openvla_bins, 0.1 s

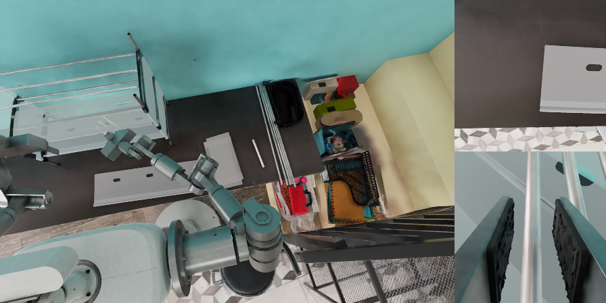R -617 -84 1172, -70 -31 64, 56 -80 23, 21. L -801 11 987, 3 24 97, 98 -20 2, 94. Camera 1260, 0 -27 -96

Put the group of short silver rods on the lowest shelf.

129 127 125 128 128 128 56 128 128 128 128 128 128 255
